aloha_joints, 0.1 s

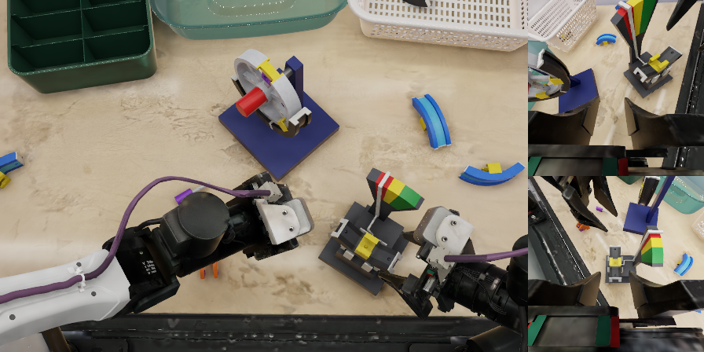R joints 22 16 25 -40 -30 -19, 137 -168 145, 50 74 -45, 84 -54 4, 60. L joints -58 80 30 30 2 16, 214 -27 111, 47 -81 -36, -88 -40 -24, 50. Camera -2 -2 848, 33 1 -94, 1 -100 -1
[-1.005, 1.402, 0.519, 0.524, 0.036, 0.283, 0.58, 0.389, 0.275, 0.435, -0.693, -0.516, -0.338, 0.70]

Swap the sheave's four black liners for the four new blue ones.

[-1.005, 1.402, 0.519, 0.524, 0.036, 0.283, 0.59, 0.334, 0.274, 0.361, -0.645, -0.574, -0.359, 0.70]
